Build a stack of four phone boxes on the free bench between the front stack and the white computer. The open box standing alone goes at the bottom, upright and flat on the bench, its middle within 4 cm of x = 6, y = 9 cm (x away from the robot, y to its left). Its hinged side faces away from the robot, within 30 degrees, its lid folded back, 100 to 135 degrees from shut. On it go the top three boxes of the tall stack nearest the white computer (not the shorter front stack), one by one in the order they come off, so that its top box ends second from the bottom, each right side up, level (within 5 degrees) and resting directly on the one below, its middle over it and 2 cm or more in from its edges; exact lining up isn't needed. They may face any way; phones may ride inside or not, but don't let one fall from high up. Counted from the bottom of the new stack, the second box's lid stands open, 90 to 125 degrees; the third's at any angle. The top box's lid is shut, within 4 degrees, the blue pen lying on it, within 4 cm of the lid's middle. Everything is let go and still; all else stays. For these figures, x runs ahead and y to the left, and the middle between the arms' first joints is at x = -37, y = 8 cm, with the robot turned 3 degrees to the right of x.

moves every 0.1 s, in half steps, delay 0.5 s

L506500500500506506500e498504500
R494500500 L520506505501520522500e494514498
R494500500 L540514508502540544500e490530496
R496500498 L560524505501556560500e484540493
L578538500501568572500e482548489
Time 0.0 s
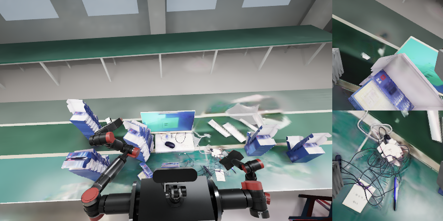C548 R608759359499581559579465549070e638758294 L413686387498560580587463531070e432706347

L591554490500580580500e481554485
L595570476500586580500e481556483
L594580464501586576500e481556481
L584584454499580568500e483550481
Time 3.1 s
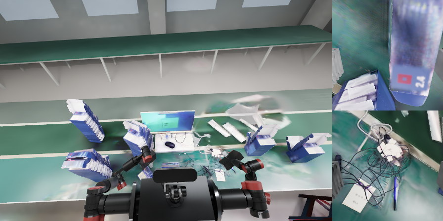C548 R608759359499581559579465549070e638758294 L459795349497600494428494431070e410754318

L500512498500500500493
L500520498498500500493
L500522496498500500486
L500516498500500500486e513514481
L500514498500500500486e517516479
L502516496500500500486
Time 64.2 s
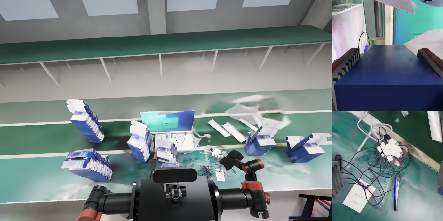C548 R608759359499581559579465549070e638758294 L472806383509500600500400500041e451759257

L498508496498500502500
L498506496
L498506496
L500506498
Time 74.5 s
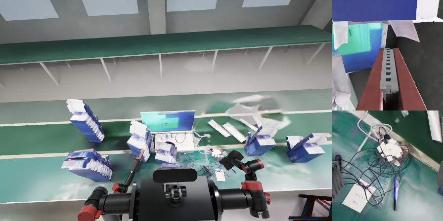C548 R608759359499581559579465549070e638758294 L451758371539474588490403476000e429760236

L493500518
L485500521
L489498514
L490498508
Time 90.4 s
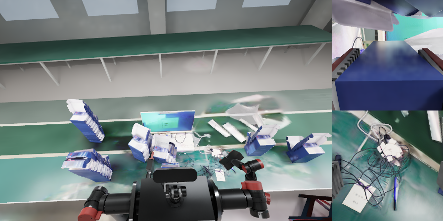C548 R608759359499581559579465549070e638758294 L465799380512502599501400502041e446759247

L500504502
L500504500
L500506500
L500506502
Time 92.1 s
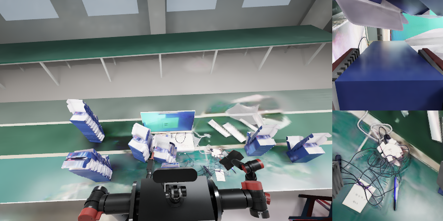C548 R608759359499581559579465549070e638758294 L465802381512503599501400503047e446760249

hold
L500502500500500500509
L500500500500500500509
hold
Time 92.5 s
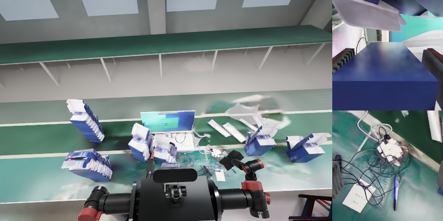C548 R608759359499581559579465549070e638758294 L465802381511503599501400503049e446760249

hold
hold
hold
L500500500500500500512
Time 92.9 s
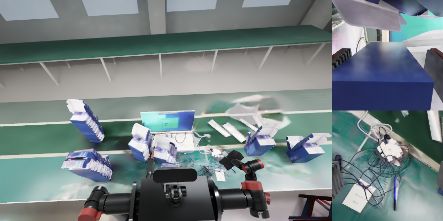C548 R608759359499581559579465549070e638758294 L465801381512503599501400503057e446760249

L500500500500500500512
L500500500500500500505
hold
hold
hold
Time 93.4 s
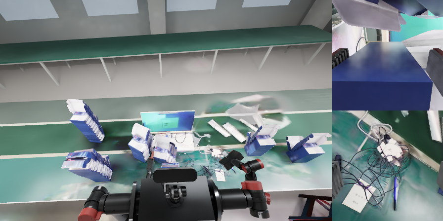C548 R608759359499581559579465549070e638758294 L465801381512503599501400503065e446760249

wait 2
L499500488
L497500476
L497502476
L497502476
L497500474
L497500478
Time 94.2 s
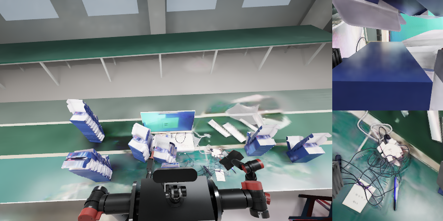C548 R608759359499581559579465549070e638758294 L465801380511503599501400503069e446759248

L497498476
L497498474
L497500476
L497494478
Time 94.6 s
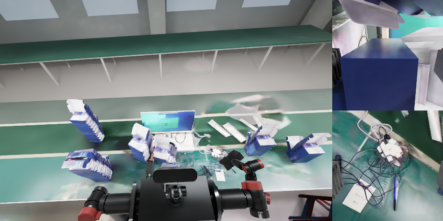C548 R608759359499581559579465549070e638758294 L465801375511503599501400503069e446758244

L499492476e507486478
L499494478e509486480
L497490478
L497486476
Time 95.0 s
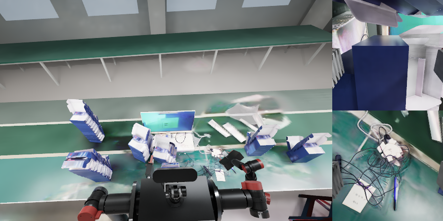C548 R608759359499581559579465549070e638758294 L464801370511503599501400503069e446757240

L499490482
L499486488502500500500
L498476490
L500480490
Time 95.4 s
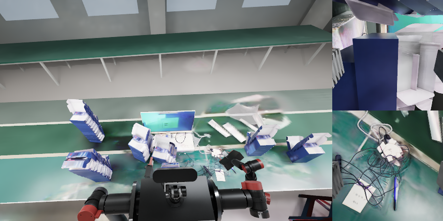C548 R608759359499581559579465549070e638758294 L463799365511503599501400503069e446754235

L500482490502500500500
L498476490504500500500
L498478492
L500490496
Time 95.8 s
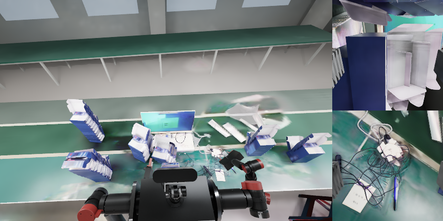C548 R608759359499581559579465549070e638758294 L463794362511501599501400501069e446752231

hold
hold
hold
R502502502e500500500
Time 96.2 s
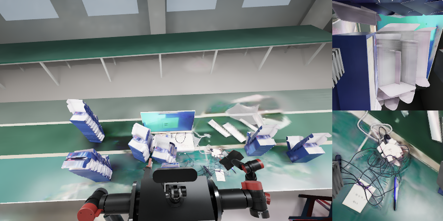C548 R608759359499581559579465549070e638758294 L463790360511500599501400500069e446751229

R502510508496498502500e502500494
R505524514492494506500e507500486
R511536521488492507500e511500474
R517548523486492509500e513498471
R523558525485492511500e514498463
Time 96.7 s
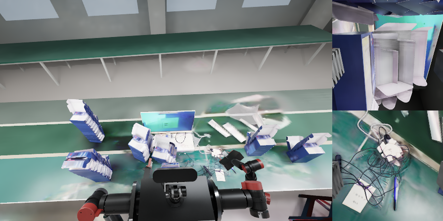C548 R608759359499581559579465550070e638758293 L463790360511500599501400500069e446750228

R531572523485494513500e516496459
R541582522485498515500e518494455
R551590516487502515500e518492455
R562594509489504514500e518490453
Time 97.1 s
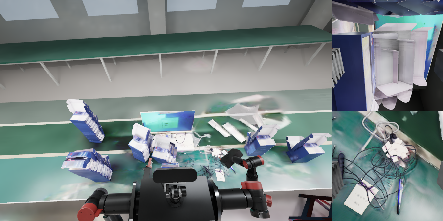C548 R609767363491585552578473557070e639758289 L463790360511500599501400500069e446750228

R572598499489508512500e518488457
R578600492492510510500e518486459
R583596484492512508500e518486463
R583588476492514504500e516486467
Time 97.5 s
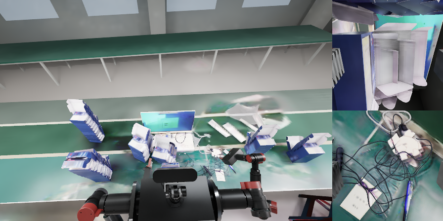C548 R618784368480588543578488561070e643757280 L463790360511500599501400500069e446750228

R577578471494514502500e511488468
R567564471496512500500e509488474
R551546476498508498500e507490480
R531526483e504494490
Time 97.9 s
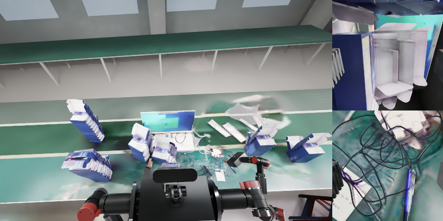C548 R635805367476589538583498556070e646754271 L463790360511500599501400500069e446750228

R510510492e502498498
R502502500
hold
hold
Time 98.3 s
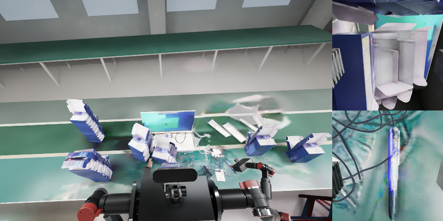C548 R649820361479590537587500549070e649752265 L463790360511500599501400500069e446750228

hold
R498506500498500500469
R498512500498500500469
R498514500500500500479
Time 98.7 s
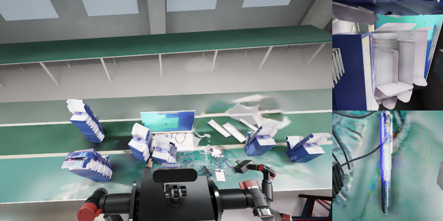C548 R651821360480591537588500548070e649752264 L463790360511500599501400500069e446750228

R498512500500500500491
R498510500
R498510500
R500508500
R500508500
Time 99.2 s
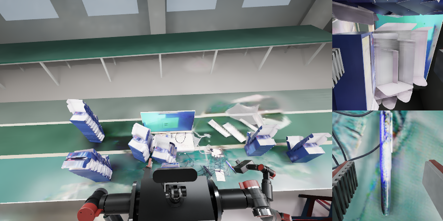C548 R651822361480591537588500548044e649752265 L463790360511500599501400500069e446750228

R500508500
R498506500
R498506502
R500506500
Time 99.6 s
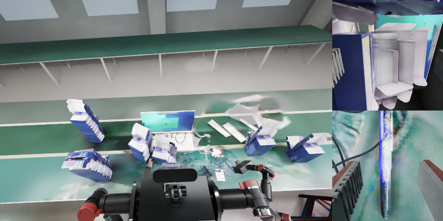C548 R651824360480591537588500548041e648752265 L463790360511500599501400500069e446750228

R500504500
R500504500
R500506500
R498506500
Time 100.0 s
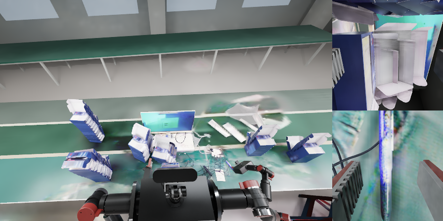C548 R651826360480591537588500548041e648753265 L463790360511500599501400500069e446750228

R498504500
R500504500
R500504500
R500504500
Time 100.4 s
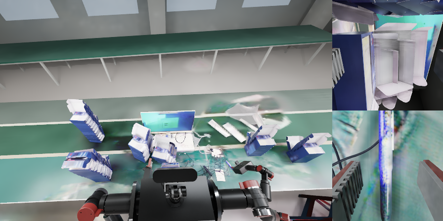C548 R651827360480591537588500548041e647753265 L463790360511500599501400500069e446750228

R500506500
R498506500
hold
hold
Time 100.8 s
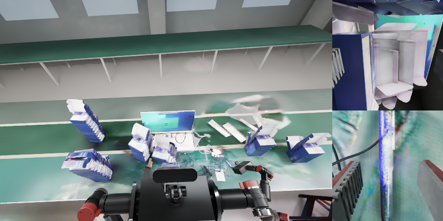C548 R651828360480591537588500548041e647753265 L463790360511500599501400500069e446750228

hold
hold
hold
R498510504500500500495
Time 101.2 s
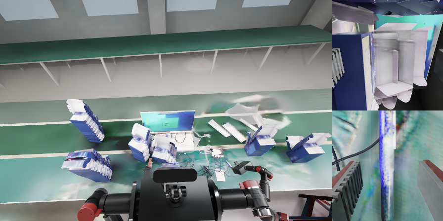C548 R650829360480591537588500548041e646754266 L463790360511500599501400500069e446750228

R494522508500498502495
R494520508500498502491
R496516506500500500491
R496514506502500500491
R496512506500500500491
R496512506500500500493
R498512506
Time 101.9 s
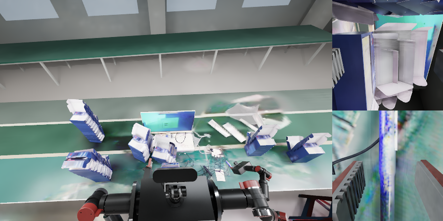C548 R650832361479591536587501549033e645755267 L463790360511500599501400500069e446750228

R498512504
R498506504500500500495
R498500502500500500495
R500500500500500500491
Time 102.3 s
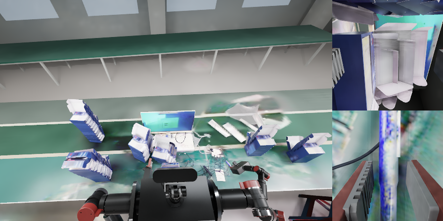C548 R649835363479591537587500549022e644756268 L463790360511500599501400500069e446750228

R500500500500500500492
R500500500500500500494
R500500500500500500495
R500500500500500500495
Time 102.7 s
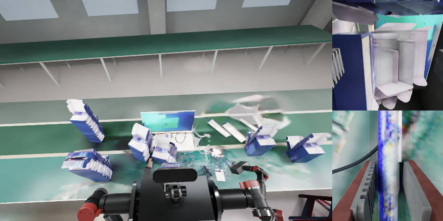C548 R649837363479591537587500549018e644756269 L463790360511500599501400500069e446750228

R500500500500500500495
R500500500500500500506
hold
hold
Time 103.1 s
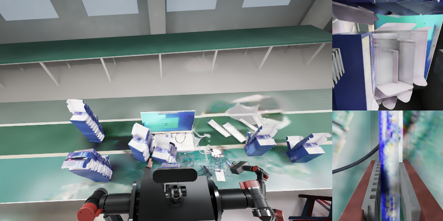C548 R649837363479591537587500549012e644756269 L463790360511500599501400500069e446750228

R500488500
R500476500
R496472498
R494474496
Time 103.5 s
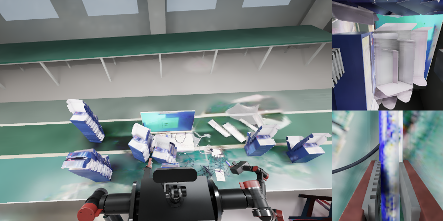C548 R649837363479591537587500549012e644756269 L463790360511500599501400500069e446750228

R494480496
R492480496
R490478494
R490478494
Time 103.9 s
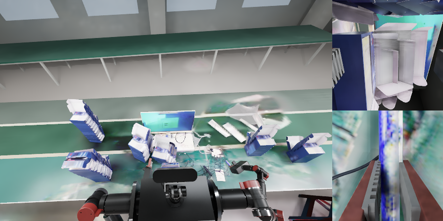C548 R647833363479591537587500549012e644756268 L463790360511500599501400500069e446750228

R490478496
R490476496
R492478496
R492478494
